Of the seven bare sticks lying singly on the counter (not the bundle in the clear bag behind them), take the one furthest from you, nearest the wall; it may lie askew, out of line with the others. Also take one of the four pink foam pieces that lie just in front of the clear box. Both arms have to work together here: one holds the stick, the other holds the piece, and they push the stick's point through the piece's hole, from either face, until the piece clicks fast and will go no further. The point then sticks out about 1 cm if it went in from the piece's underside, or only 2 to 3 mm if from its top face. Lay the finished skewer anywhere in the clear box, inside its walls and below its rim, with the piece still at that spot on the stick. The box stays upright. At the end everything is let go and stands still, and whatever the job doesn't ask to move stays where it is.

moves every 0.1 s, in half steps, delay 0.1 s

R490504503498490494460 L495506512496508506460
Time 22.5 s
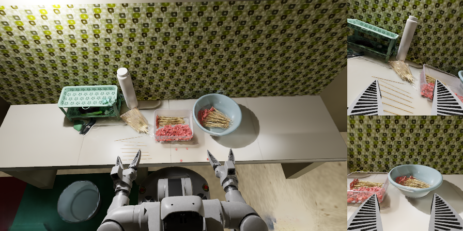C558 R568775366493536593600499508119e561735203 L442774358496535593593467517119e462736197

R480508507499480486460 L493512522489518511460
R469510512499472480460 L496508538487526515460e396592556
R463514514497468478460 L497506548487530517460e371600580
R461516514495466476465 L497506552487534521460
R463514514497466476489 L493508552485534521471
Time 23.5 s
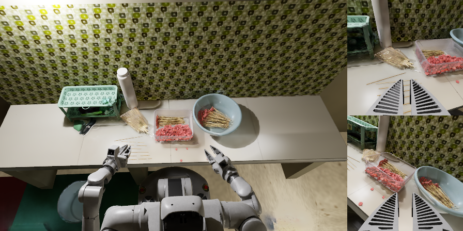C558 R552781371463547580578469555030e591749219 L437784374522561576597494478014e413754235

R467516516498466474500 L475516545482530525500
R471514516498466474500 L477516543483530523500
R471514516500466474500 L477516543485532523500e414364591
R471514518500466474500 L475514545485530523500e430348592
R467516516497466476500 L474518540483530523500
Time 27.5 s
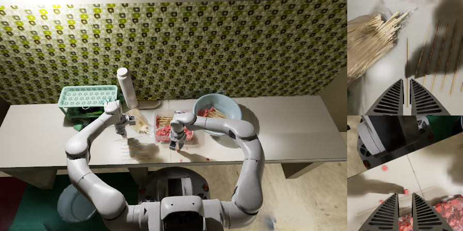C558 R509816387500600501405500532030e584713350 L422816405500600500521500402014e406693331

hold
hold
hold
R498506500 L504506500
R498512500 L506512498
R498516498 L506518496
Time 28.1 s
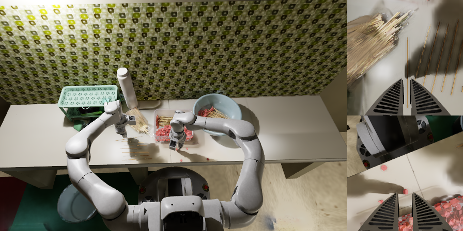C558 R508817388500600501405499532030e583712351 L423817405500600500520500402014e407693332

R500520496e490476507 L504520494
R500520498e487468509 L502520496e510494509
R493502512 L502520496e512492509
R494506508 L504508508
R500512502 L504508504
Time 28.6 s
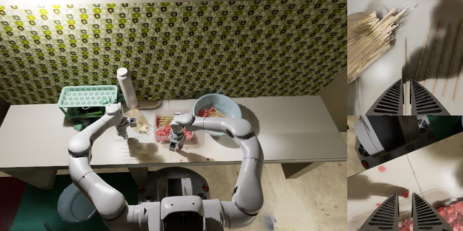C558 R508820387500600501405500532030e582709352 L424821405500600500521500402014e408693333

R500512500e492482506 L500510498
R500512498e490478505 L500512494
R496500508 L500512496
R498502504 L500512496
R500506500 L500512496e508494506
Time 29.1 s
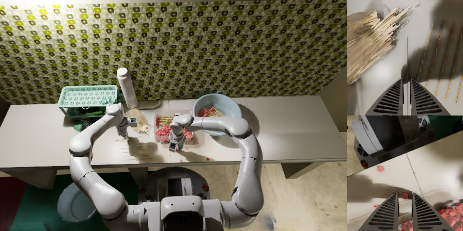C558 R508823387500600501405500532030e580707352 L424823405500600500521500402014e409694334

R500506500 L502510496e508492506
R500508500e492486504 L502500504
R500508498e490484503 L502502504
R498502502 L500504500
L500504498
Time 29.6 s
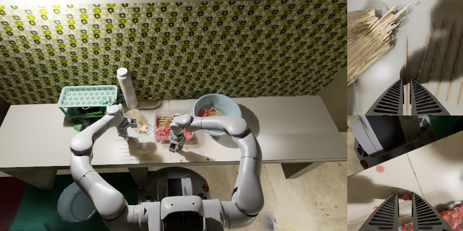C558 R508824387500600500405500532030e579705353 L424824405500600500521500402014e410693334

L500504496
L500504496
L500504496
L500504496
L500502496
L500502496
L500502498
L500502498
L500502496
L500502496
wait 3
R498504502
R498504502500500500470 L500502498500500500491
R500504502500500500470 L500502498500500500491
R500504498500500500488
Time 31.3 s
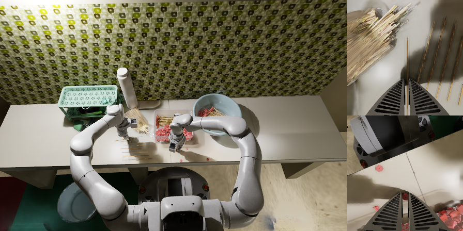C558 R508824387500600501405500532012e579705353 L424824405500600500520500402002e410693334

R500504496500500500489
R500502498500500500489
R500502498498500500489
R500490498 L500494500
R500476498 L500486500
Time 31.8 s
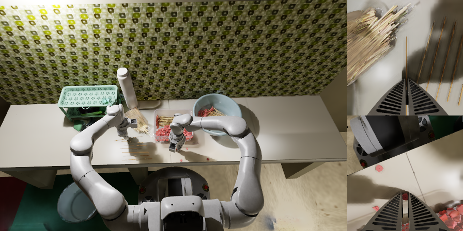C558 R508824387500600500405500532012e579704353 L424824405500600500521500402002e409693334

R500460498 L493484484500488500500
R498454502e504458504 L486486471500478500500
R500458504e502458504 L484488471500476500500
R498472508 L491490487502486500500
R496480504 L492494492502488500500
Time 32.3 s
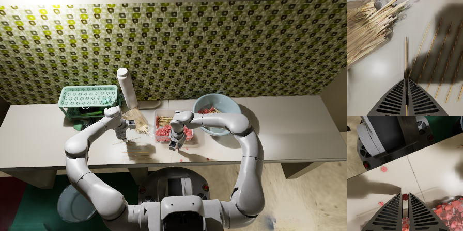C558 R508816387500600500405500532012e580699353 L422823399500600499533499406002e406692331

R498486500 L495498490502486500500e494492494
R500486500 L493500488500488500500
R500486500 L492496494500490500500
R500486500e496476502 L494496496502492500500
R498486500e496474502 L496498494502492500500
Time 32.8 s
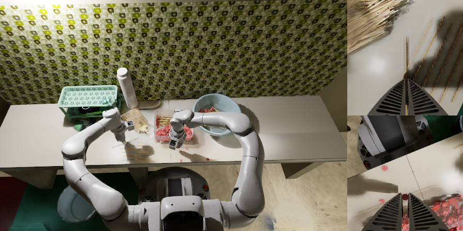C558 R509814387500600499405500533012e580697353 L421823396501600500542499409002e404691329

R496486504 L497500490500492500500
R496488502 L494500492500492500500
R500492498 L496500496
R500494500
hold
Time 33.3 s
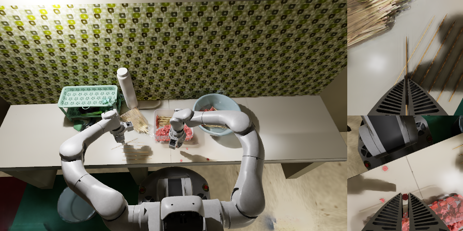C558 R508813387500600500405500532012e579694354 L420823394501600500546499411002e403691328

hold
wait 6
L500500500500498500511
L500500500500498500511
L473502484500500500507
L448502473
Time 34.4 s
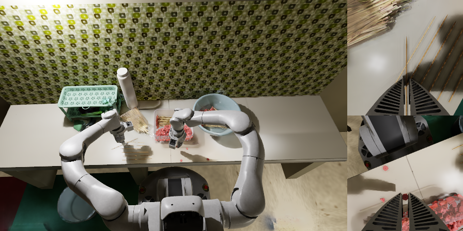C558 R508812387500600500405500532012e579694354 L419824393501600499546499411011e402691327

L451498479
Re496486500 L474498492
Re494484500 L488500499
L492502502
L494504502
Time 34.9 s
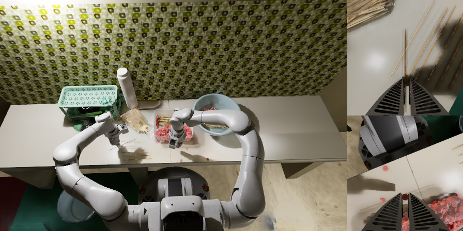C558 R508812387500600500405500532012e579692354 L413824390501600500547499412011e398691323

L494504502
L494506502
L494506502
L494506500
L496504500500500502495
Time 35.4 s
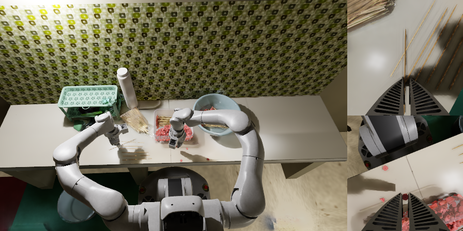C558 R508812387500600500405500532012e579692354 L413824390501600500547499412011e398691323

L496504500500500502495
L496504498
L496504496
L496504496
L496504496
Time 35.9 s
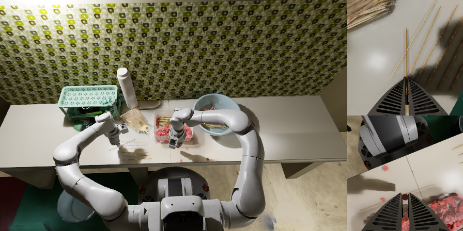C558 R508812387500600500405500532012e580691353 L412824391501600500547500412003e398690323

R500482498502502508490 L510480495
R500464498501506514490 L524458493
R508448496499512524490 L546430497503512490500
R510440497498518532490 L560416498503522480500
R512436493498518536490 L568418500505528476500
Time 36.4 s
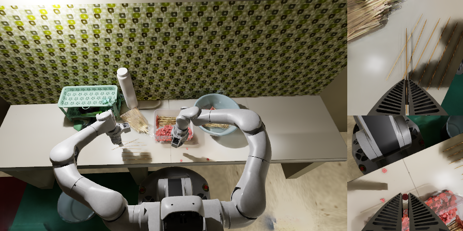C558 R508803386484599500409485538012e592688349 L421813388508600499540496408003e396687320

R515436491500518536490 L574424500508528474500
R515442489500516532490 L570440498507526476500
R515450491498514528490 L564454498505522480500
R512458493498512526490 L562464496503518482500
R513460491498512526490 L566468496503518482500
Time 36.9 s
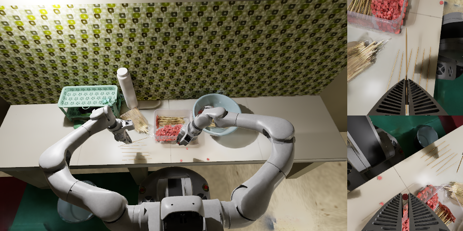C558 R511791384459591503422463550012e614687336 L439800387526596500519494402003e392683314

R513458487500512526490 L569470492503520482500
R511458489501512524490 L567474492503520482500
R511458489499512524490 L569482490501520482500
R513458489499512524490e546538431 L571486490501520482500
R511460489501510524490e542538430 L569488490503520482500
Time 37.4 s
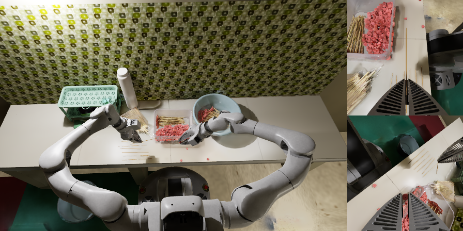C558 R514780381441580507437448557012e627692321 L456794385541591496502495400003e393683315

R511464485499512524490 L569490490503520482500
R511464483498512526490 L573492490501520482500
R511460487501512524490 L569494492501520482500
R507476490499506514490 L540498494501512490500
R501474490499506516490 L532502494500508492500
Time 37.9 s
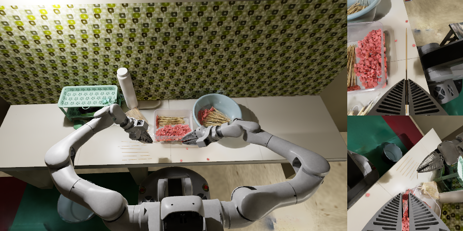C558 R516772378428568512453438563012e634700305 L471792383552585491486498401003e395686318

R497468486499510520490 L536498494501510490500
R497468484499510520490 L538500496503510490500
R499478488499506514490 L526500498500508494500
R491474512508502506490 L512500499
R487484515506502502490 L504498500
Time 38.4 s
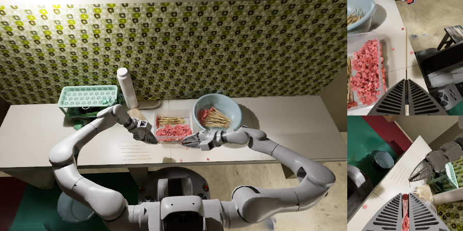C558 R515768374420558515465434567012e636702297 L477792382556582488480499402003e397687321

R486502503 Le504484502
R486508499e499470518 Le506482504
R488510497e499466520 L501490510
R491494510
R492498508
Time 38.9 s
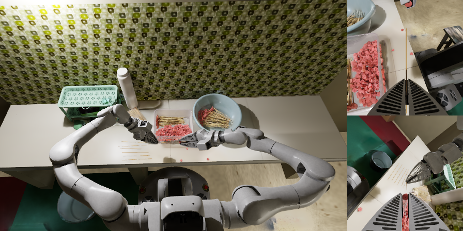C558 R512768375420557516466433566012e635697300 L478792382556582488480499402003e397686322

R490506501
R494506500
R496502498e500488506
R498500500e500488504
hold
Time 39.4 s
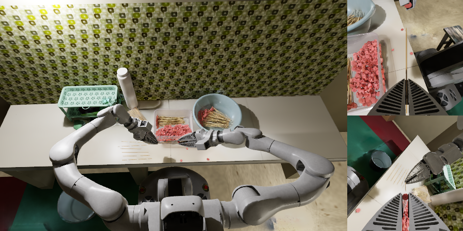C558 R510768375420558516465433566012e635695302 L478792382556582488479499402003e397685322

hold
hold
hold
L480504497500492506500
L460506494499484512500
L436508490497478520500
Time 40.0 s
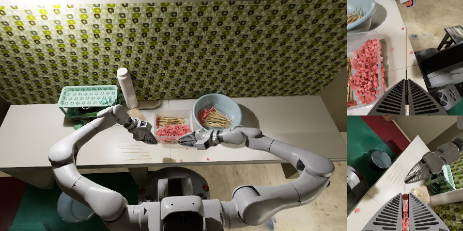C558 R510768375420558516465433566012e635694303 L475793381554584490485498401003e396684320

L424510489497474524500
L444506495499480518500
L442506495499480516500
L430512492497476520500
L444510493497482518500
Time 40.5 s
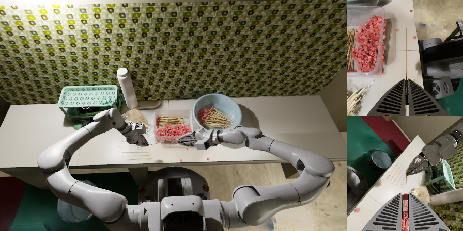C558 R510768375420558517465433566012e635694303 L459795379541591496505494400003e392681312

L444510493499482518500
L432514490499476522500
L444510493499480518500
L444512493497482518500
L432520490497476522500
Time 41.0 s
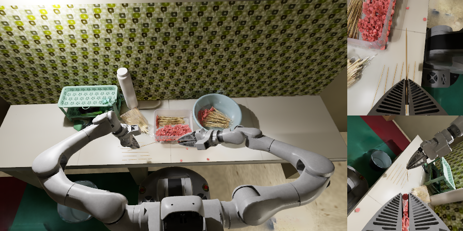C558 R510768375420558517465433566012e635694303 L447798376528596500522493403003e390679309

L446516493499482516500
L448518491497482516500
L437524488497476520500
L453520487497480516500
L455528483495482516500
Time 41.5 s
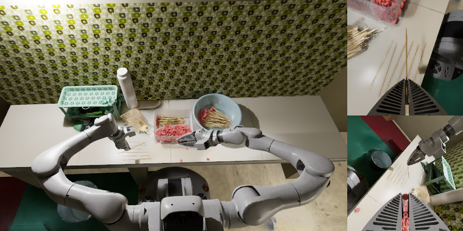C558 R510768375420558517465433566012e635694303 L432803375512599502541497409003e390680309

L445536485495476522500
L457530487495482518500
L465538486496492508500
L467546488498494504500
L465548490500496504500
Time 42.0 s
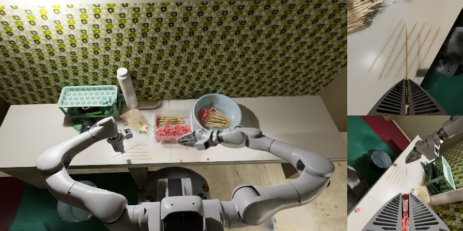C558 R510768375420558517465433566012e635694303 L422811373502600500552500414003e391682312

L473540490498498502500
L478526495e504500504
L486522497e506498508
L496514508
L498516504
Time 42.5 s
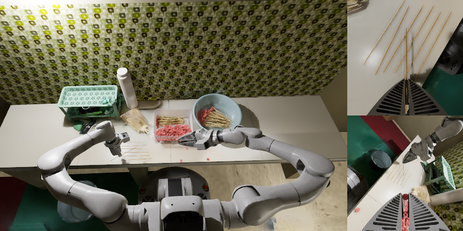C558 R510768375420558517465433566012e635694303 L418818372501600500553500415003e391684312

L498518496
L498516494
L498516494
L500514494
L500514494
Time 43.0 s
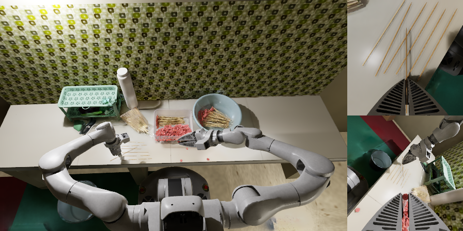C558 R510768375420558517465433566012e635694303 L418821372501600500553500415003e392685313

L500514496
L500510498e506494508
L500506498e506492508
L502494508
L502496504
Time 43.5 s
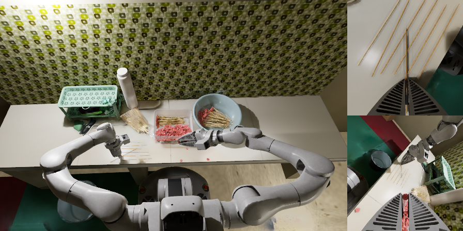C558 R510768375420558517465433566012e635694303 L418823372501600500553499415003e392685314

hold
hold
hold
L500500498500500502510
L500500498500498502510
L500500500500498500507
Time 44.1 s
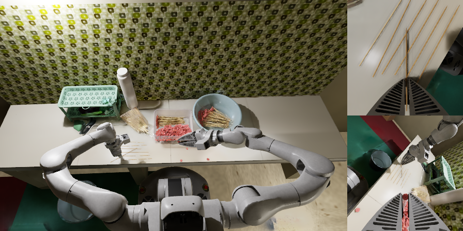C558 R510768375420558517465433566012e635694303 L418823372500600500553500415010e392685314

hold
hold
hold
hold
L494484508
L489468515
